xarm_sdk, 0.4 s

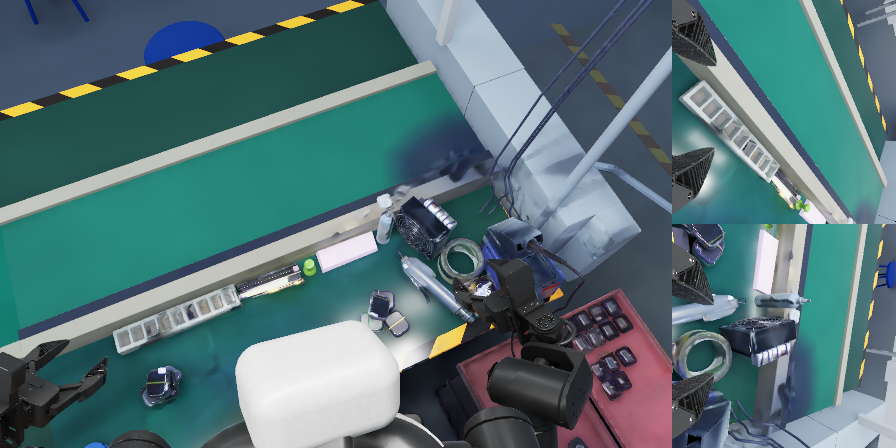R 376 -313 206, 73 23 -64, 40 -91 13, 68. L 260 435 200, 71 -32 -63, -42 -91 -2, 79. Camera 25 -20 1227, 42 -2 -91, -5 -100 0
right.set_servo_cartesian([376.4, -312.9, 206.4, 168.3, -49.2, 32.7])
right.set_gripper_position(629)
left.set_servo_cartesian([260.1, 435.2, 200.2, -178.1, -51.0, -26.5])
left.set_gripper_position(731)

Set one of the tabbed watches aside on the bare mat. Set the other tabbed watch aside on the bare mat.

right.set_servo_cartesian([371.8, -265.2, 189.1, 153.6, -26.9, 67.0])
right.set_gripper_position(607)
left.set_servo_cartesian([247.7, 416.9, 190.8, -171.3, -41.1, -43.0])
left.set_gripper_position(719)
